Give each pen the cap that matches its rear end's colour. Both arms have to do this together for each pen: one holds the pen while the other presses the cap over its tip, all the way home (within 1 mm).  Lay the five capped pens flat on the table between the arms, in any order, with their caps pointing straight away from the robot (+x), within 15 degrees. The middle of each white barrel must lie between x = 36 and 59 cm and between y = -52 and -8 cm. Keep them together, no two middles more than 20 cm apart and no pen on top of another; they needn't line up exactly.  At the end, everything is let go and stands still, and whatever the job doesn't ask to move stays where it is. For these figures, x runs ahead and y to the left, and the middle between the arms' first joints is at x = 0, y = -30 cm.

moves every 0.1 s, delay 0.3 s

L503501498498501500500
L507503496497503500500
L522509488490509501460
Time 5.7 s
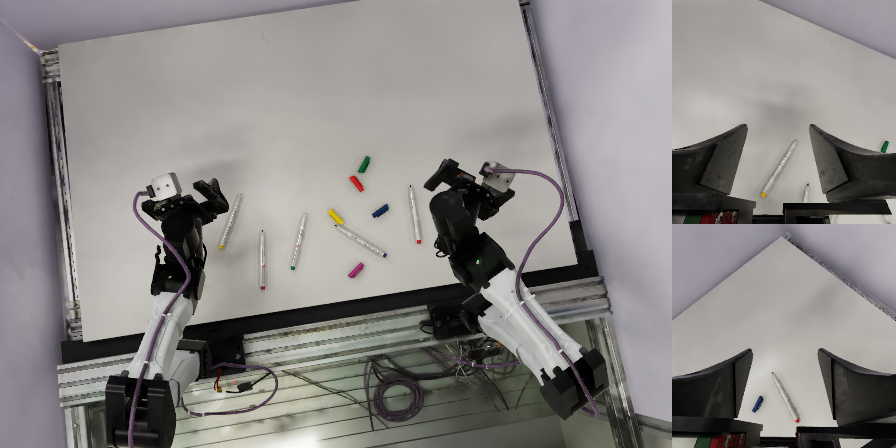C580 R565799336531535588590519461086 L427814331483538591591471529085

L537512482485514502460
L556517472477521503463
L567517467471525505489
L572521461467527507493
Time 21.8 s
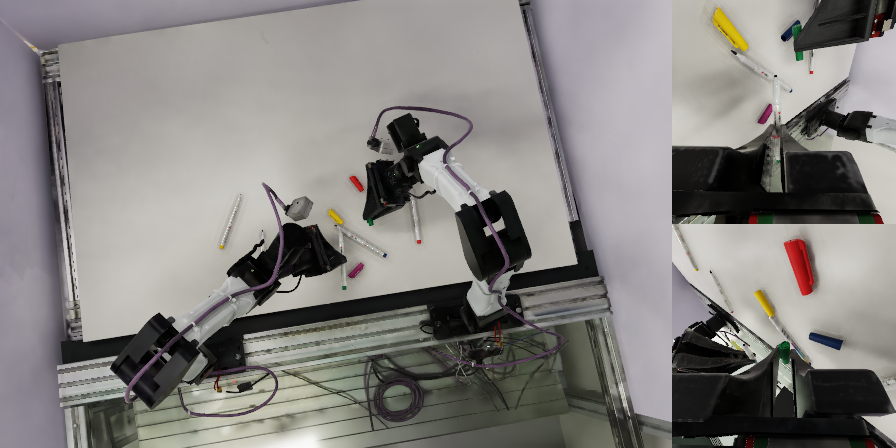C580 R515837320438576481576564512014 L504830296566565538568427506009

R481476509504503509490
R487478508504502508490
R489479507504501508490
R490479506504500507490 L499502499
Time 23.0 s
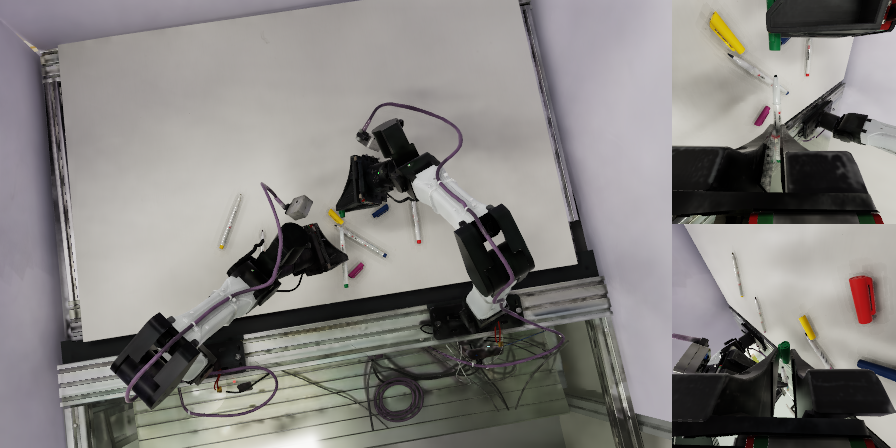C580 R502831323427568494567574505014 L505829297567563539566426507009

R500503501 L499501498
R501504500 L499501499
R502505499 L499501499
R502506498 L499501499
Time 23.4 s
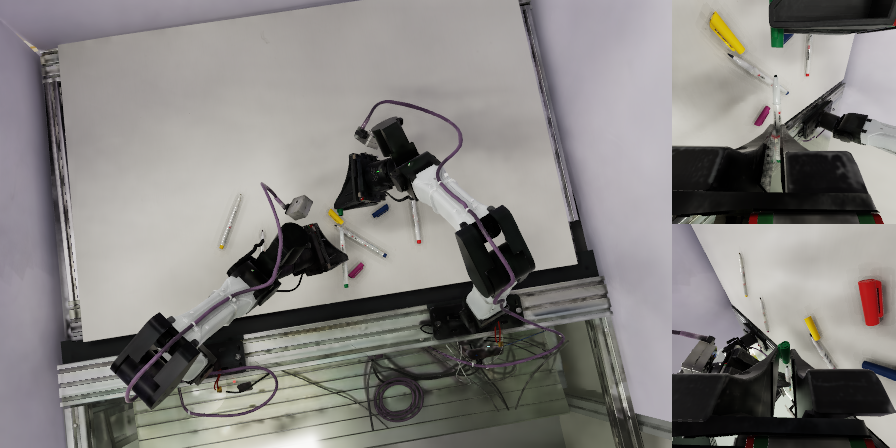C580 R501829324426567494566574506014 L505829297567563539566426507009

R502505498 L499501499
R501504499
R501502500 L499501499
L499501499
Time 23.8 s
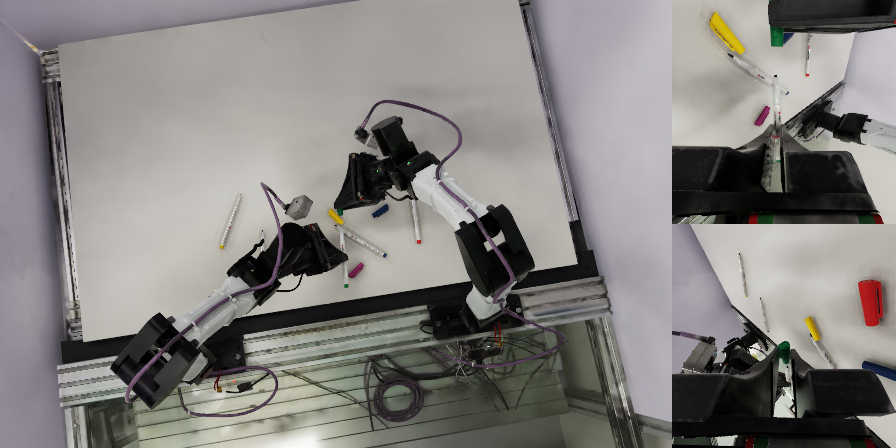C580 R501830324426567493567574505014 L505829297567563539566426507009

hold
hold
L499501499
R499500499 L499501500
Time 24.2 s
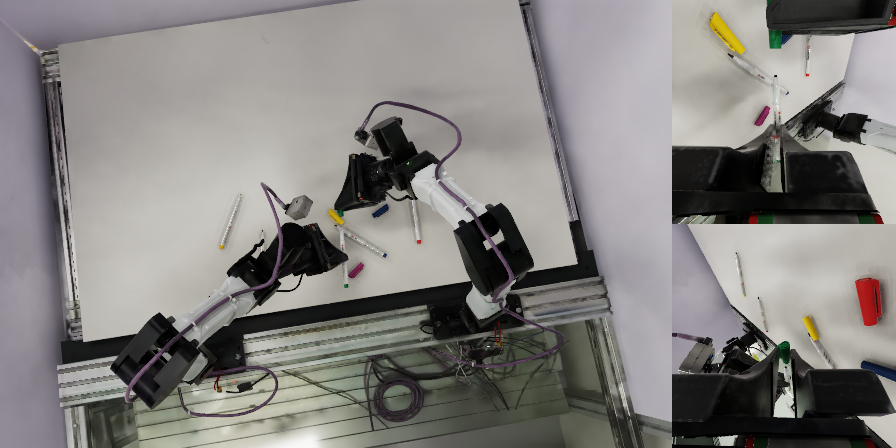C580 R501830324427567492567574505014 L505829297567563539566426507009

R498500498 L498502500
R495500494501498500490 L496502503500499500491
R493500491501497500490 L495502504500498500491
R492500490501497500490 L495502505499498500491
R493500491501497500490 L495502505499498500491
R495500493 L495502504
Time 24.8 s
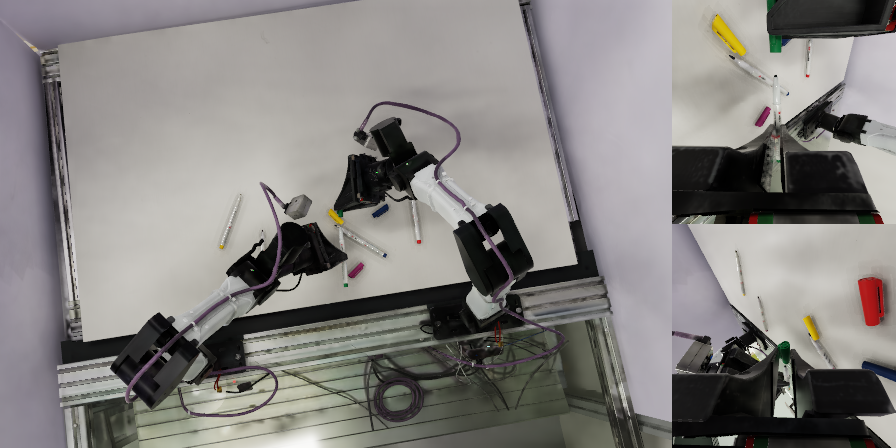C580 R500830322427567491567574506014 L504829298566563540566426508009

R496500495 L496501504500498500491
R498500496 L497501504
L498501502
L499501501
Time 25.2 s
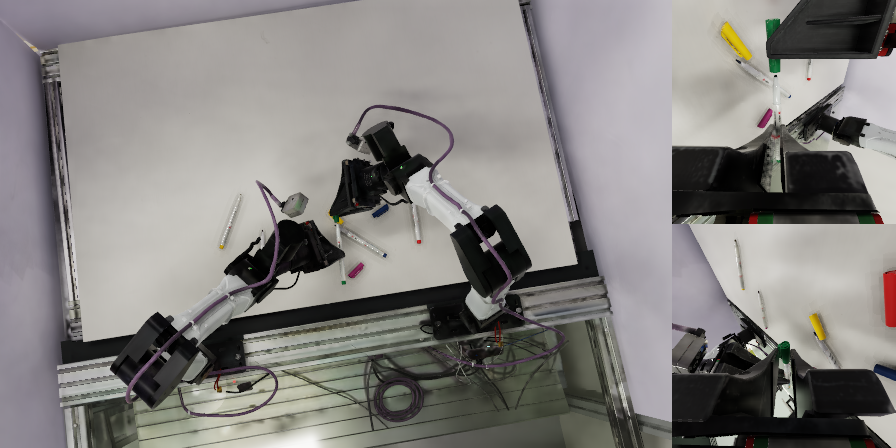C580 R498830320427567489567574509014 L503830299565564541566426509009

L499501501
L499501501
L499501501
hold
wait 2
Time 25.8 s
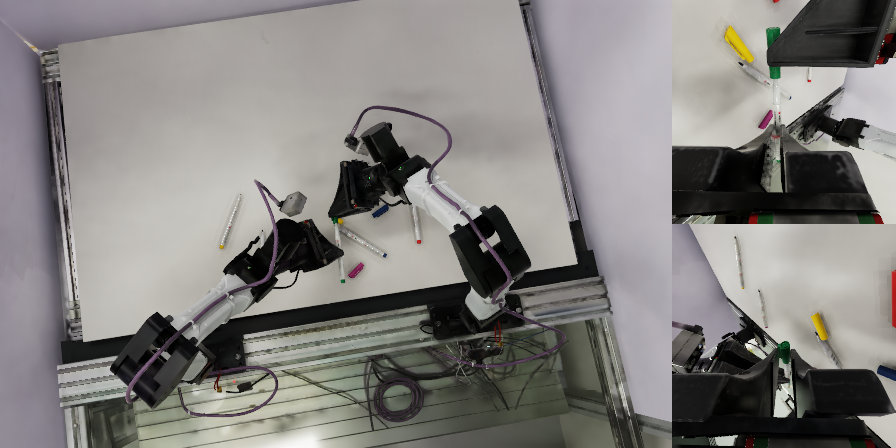C580 R498830320427567489567574509014 L502830300565564541566426510009

R501499501
R501499501
hold
hold
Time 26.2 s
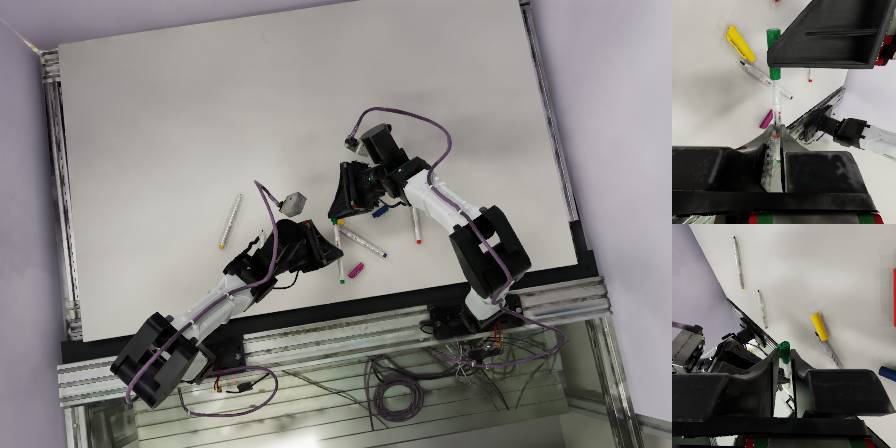C580 R498831319427567489567574509014 L502830300565564541566426510009

hold
R500500499499499500490 L499500502
R499500498 L498500503
R496500494499497500490 L495500507500497500491
R494500490500495500490 L492500510500496500491
R493500488499495500490 L491500512500495500491
R494500489499495500490 L491500511500496500491
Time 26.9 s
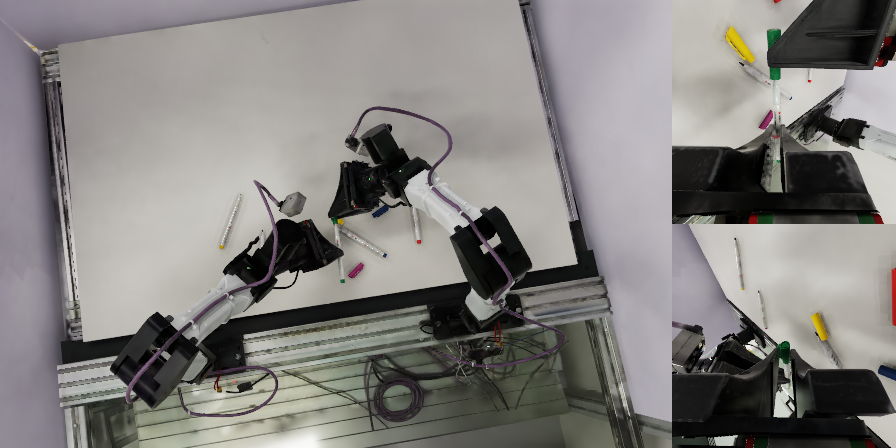C580 R498831319427568490567574509014 L502830300565564542566426510009

R500503476492494498490 L492493525506492500491
R506505462485492496490 L491486538512487500491
R510508443475490494490 L489477558519481499491
R514511423467486493490 L486468577526474499491
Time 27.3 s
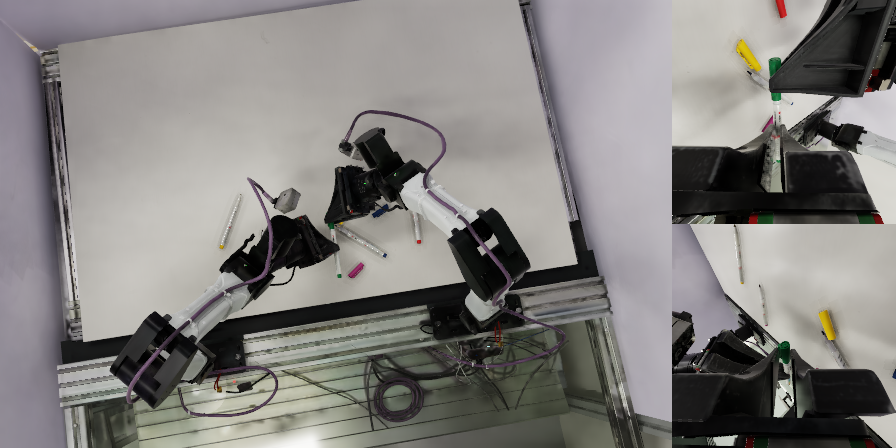C580 R495830316427567487566574512014 L500830303564563544566426512009

R515511423466486493490 L486467579526474499491
R515509422465486494490 L485464579526473498491
R513506422464486495490 L484461577526473498491
R513503422464486495490 L484459577527473498491
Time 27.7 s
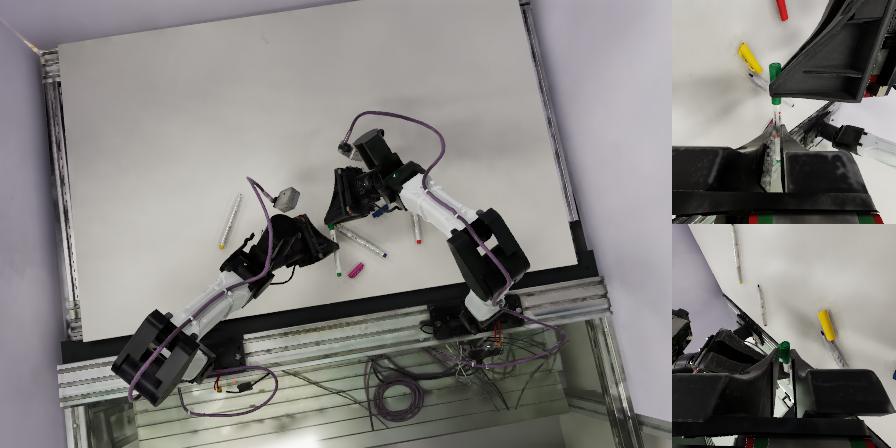C580 R496832316428569488567573512014 L500831303563564544566426512009

R509500442474489496490 L488467557520480498491
R506497462483492498490 L491475537513487498491
R502494482491496500490 L494484517506493499491
R498491501500499502490 L497492497499499499491
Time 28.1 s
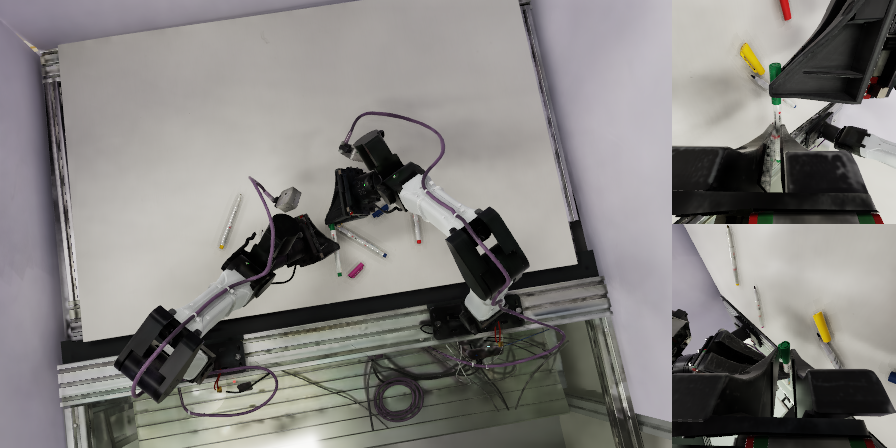C580 R496833316428569488568573512014 L500832303563564544566426512009

R498492500 L497492498
R498494499 L497494500
R499496498 L497496500
R499497498 L498497500
R499497499 L497497500
R499497499 L498497500
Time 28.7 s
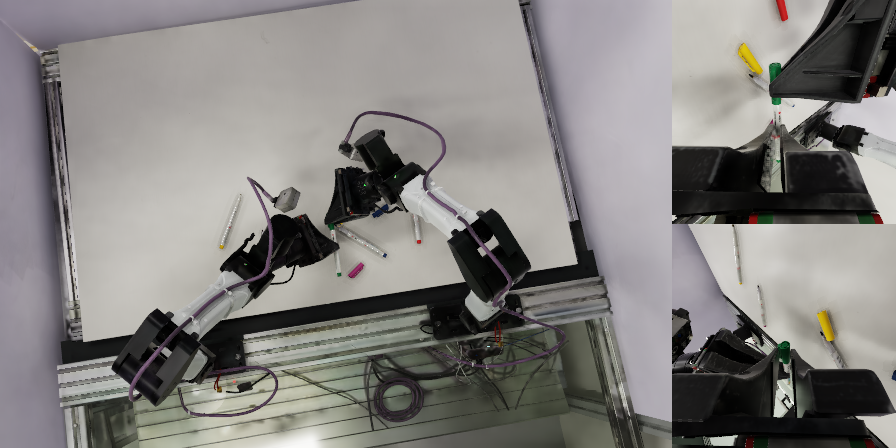C580 R496831316427568488567574512014 L500831303564563544566426511009

R499498499 L498497500
L498498500
hold
R500502499
R500502499 L499502500
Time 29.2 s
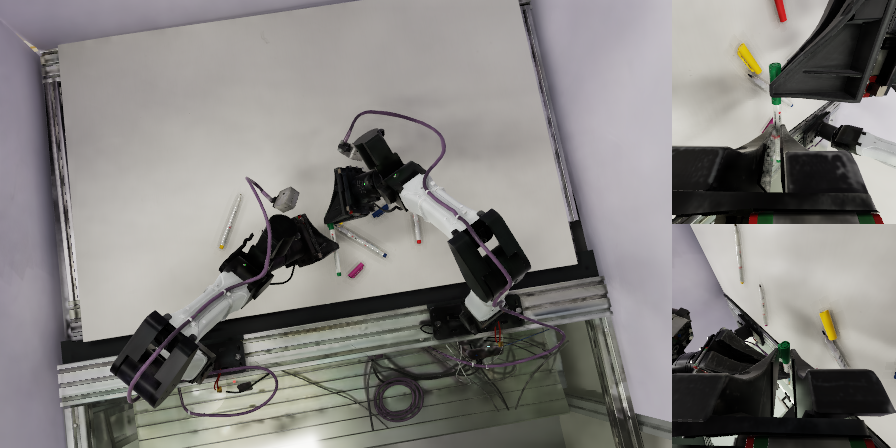C580 R495830316427567487566574512014 L500830303564563545565425512009

R501502499 L499502500
R501502499 L499502500
R500502499 L499502501
R500502499 L499502501
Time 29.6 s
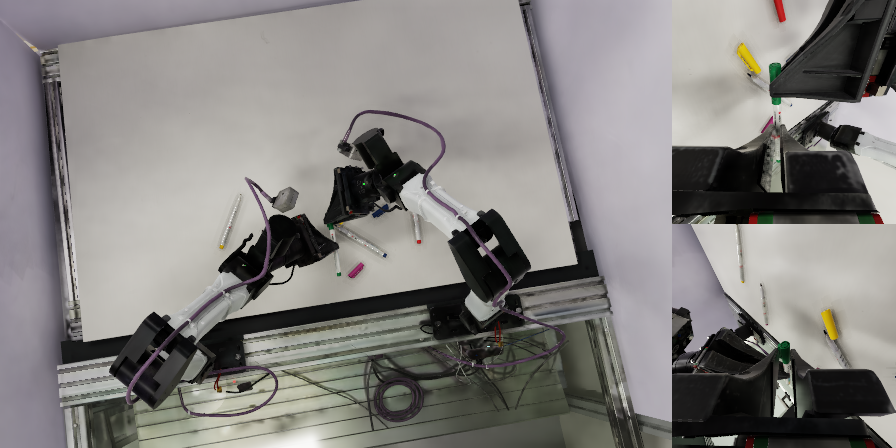C580 R495830316427567487566574512014 L500829303564563545565425512009

R500502499 L499502500
R501502499 L499502501
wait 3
R501501500499499500515
R501501500499499500515
R501501500500500500514
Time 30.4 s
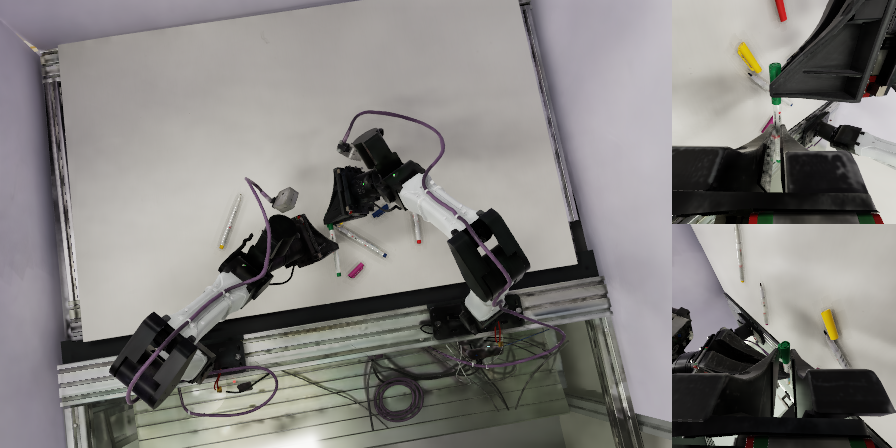C580 R495830316427567487566574512014 L500830303563563545565425513009

R498498502 L505497499
R497496504 L509494497502504497491
R497496504 L509494498502503497491
R497496504 L509494498502503497491
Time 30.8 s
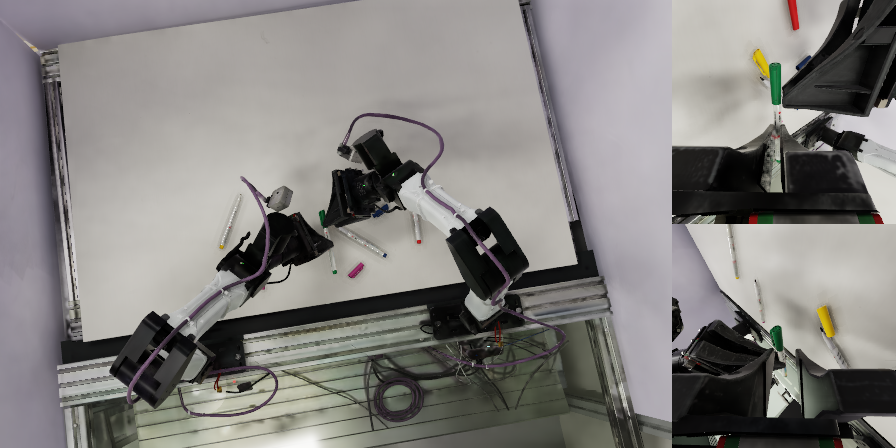C580 R496831314429569484568573512028 L496832305559566546567428517009

R499495504 L508494498502503497491
R502494503 L507494500502503497491
R515488504 L504495503501502499491
R527480505 L502497505
R539478506501501498500 L496500517500500507491
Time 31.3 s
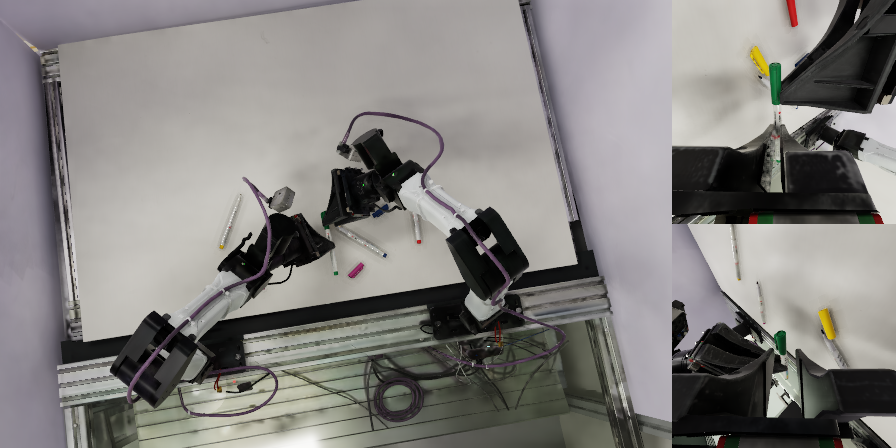C580 R496831315428568485567573513028 L498831304561565545567427515009

R543479503503501494500 L490504528499500514491
R546491497507503486509 L480509549497499525491
R549502494511505478509 L469516563496498534491
R559514494516509468506 L459524571494498542491
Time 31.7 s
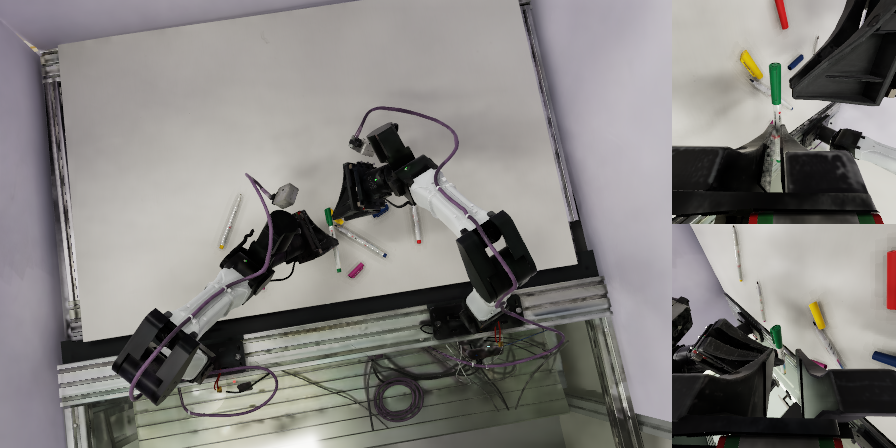C580 R504827319428568489567573511028 L500829308561565545568427513009

R571524493518511460500 L451530568492498547491
R579531495519513455500 L448532560490499549491
R582532497520512453500 L445531553489499549491
R578530498520510455500 L448526535488500543491
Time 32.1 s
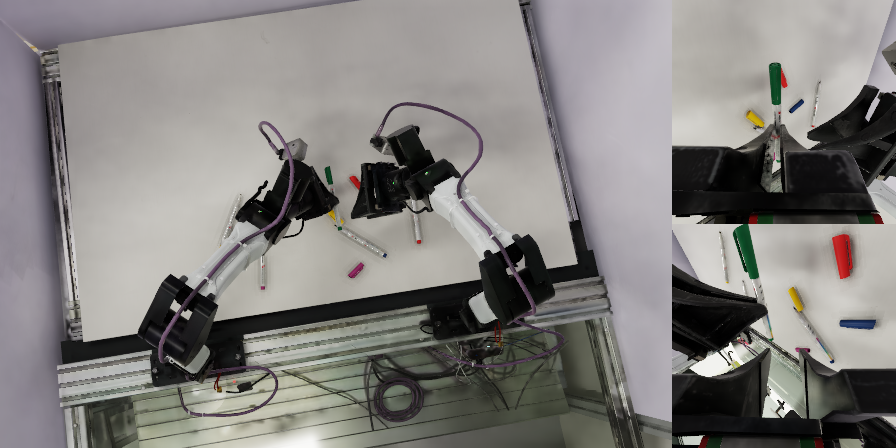C580 R517825318441581503580557516036 L498829335541578548584447515009

R571526498519508458500 L450522521488500537491
R556519499515505467500 L455522499488500528491
R544513501511504474500 L462523489488500522491
R531507502507503482500 L467527482488499517491
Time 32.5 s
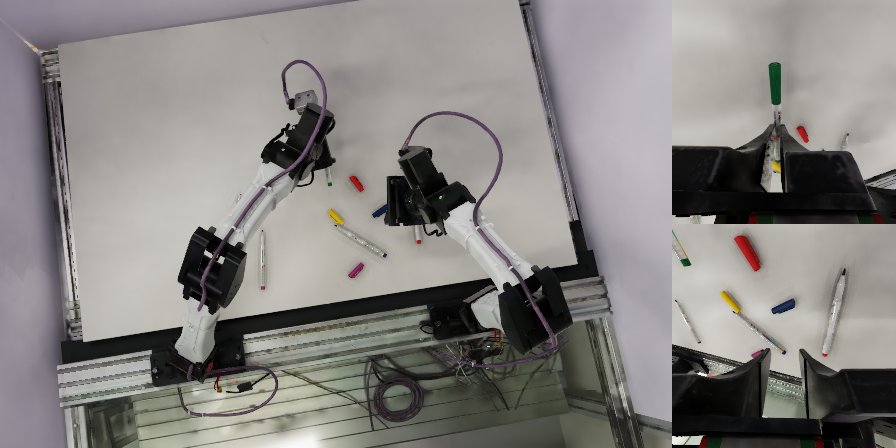C580 R536832317475594524596522514036 L492835356513588545596478517009

R522505501504501487500 L473530484489499514491
R516504499503500490500 L477525486491499512491
R514504497502500492500 L479519488492499510491
R513504497501500493500 L480511490494499509491
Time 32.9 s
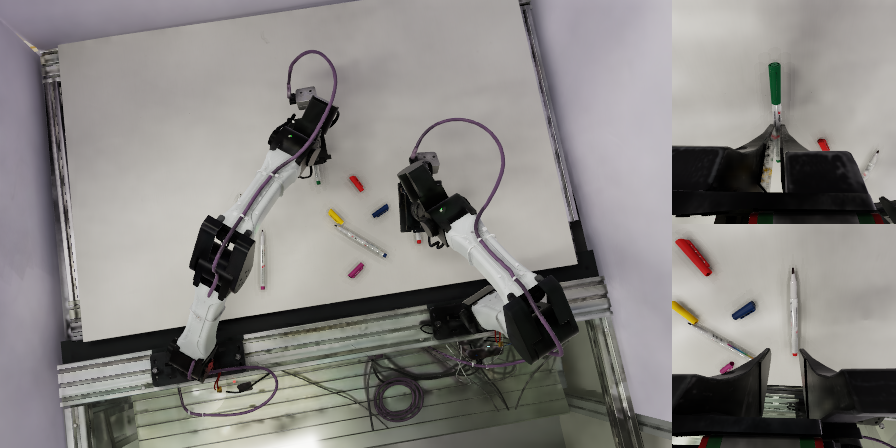C580 R543835317490594532599507512036 L487840355502592539598490517009

R512504497501500493500 L481506492495499508491
R510503498501500494500 L482503493496499507523
R507502498501500495500 L482503493496499507523
R505501498 L483493495498499506520
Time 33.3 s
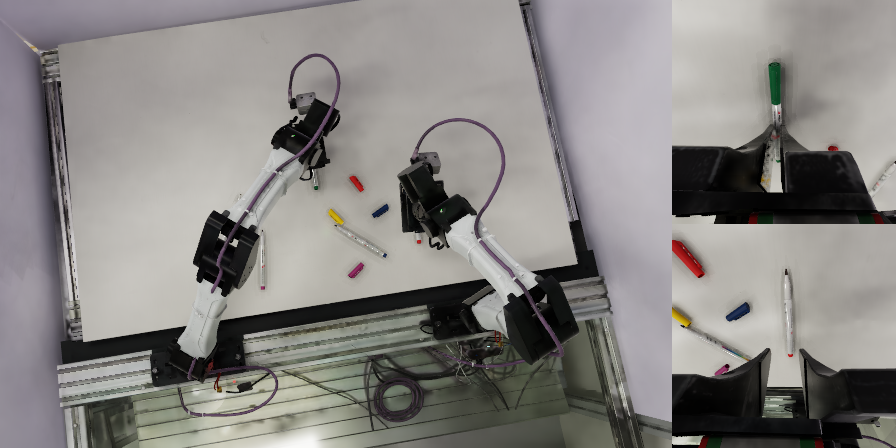C580 R545835318493594533599503513036 L486845353499594535598494517009

R503500498 L484483496501499505500
L487469499504499503500
L490456502507499500500
L497456499506496499500
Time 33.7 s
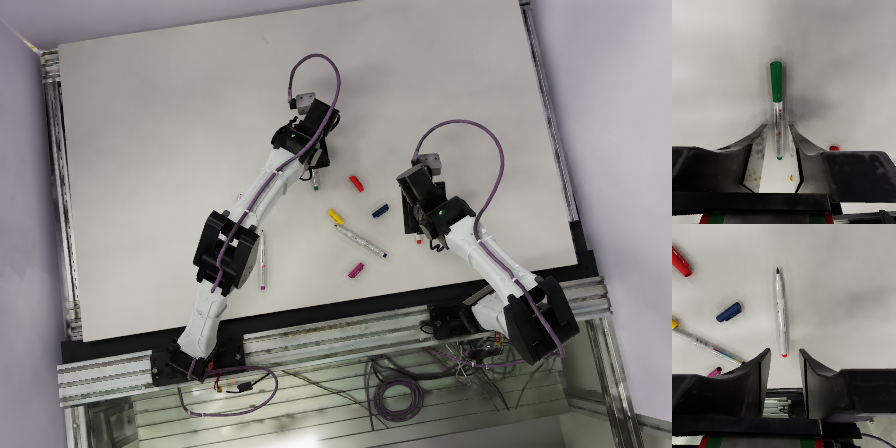C580 R547836317497594534599499513036 L485845353498594535598495517031

L503460495505492499500
L521473486502483498500
L536485476499474497500
L553492467497468495500
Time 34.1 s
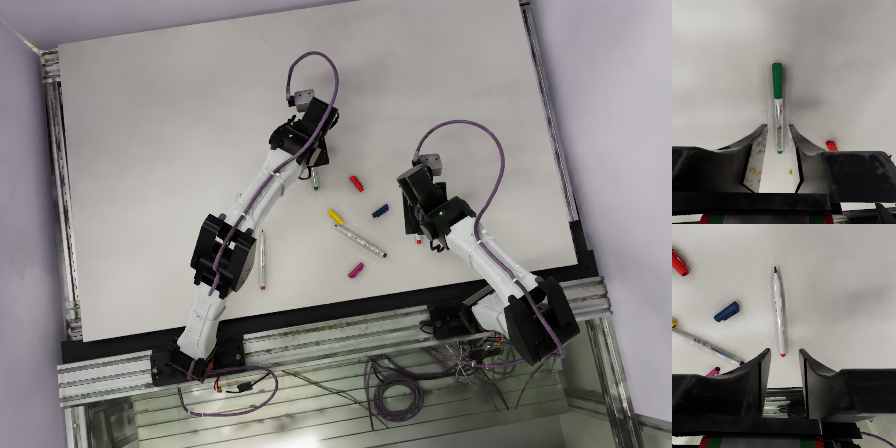C580 R547836317498594534599498513036 L485838355499592539598493518031

L559504462495464494500
L542514465493466497500
L522516471492469500500
L500511482494476503500
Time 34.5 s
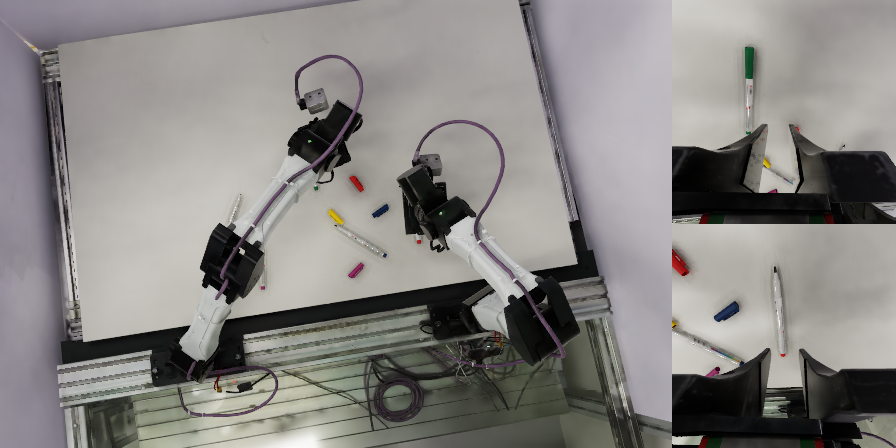C580 R547836317498594534599498513036 L504831350500591542591483537031

L489504490496483504500
L483501494497488505500
L484501496498492505500
L485501497499494505500
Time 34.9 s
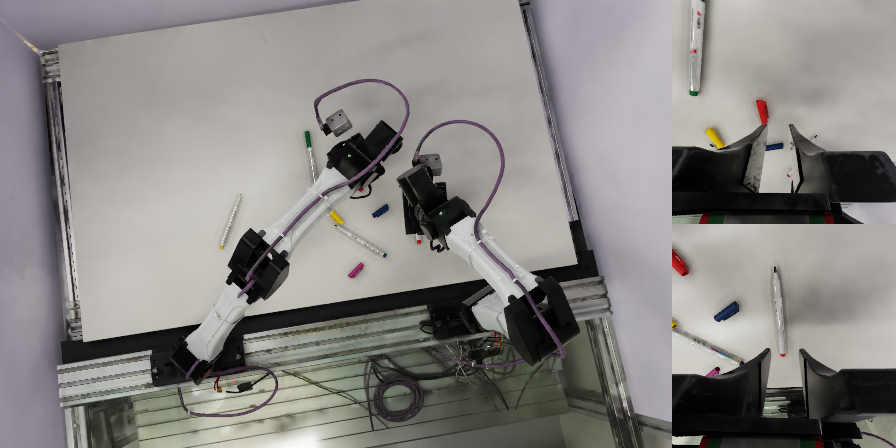C580 R547836317498594534599498513036 L514835343496593537582481554031

L485502497499496505500
L487502497498497505500
L489502497498498504500
L492502497498499503500
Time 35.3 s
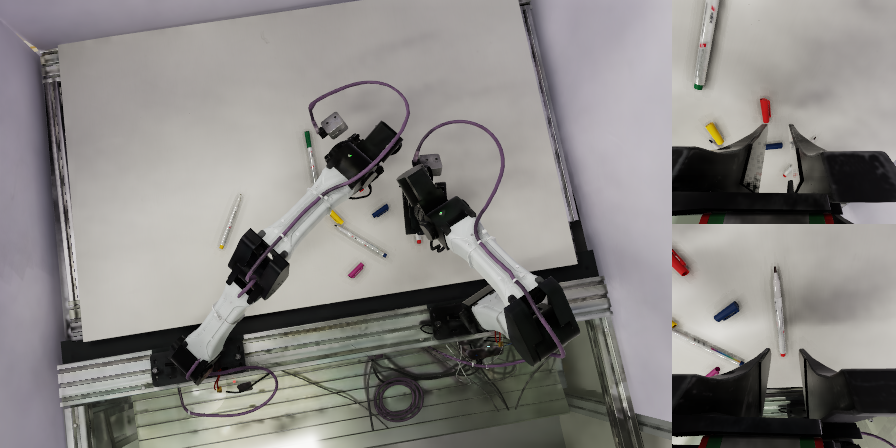C580 R547836317498594534599498513036 L513835343494593536578482559031

L496501499
hold
hold
hold
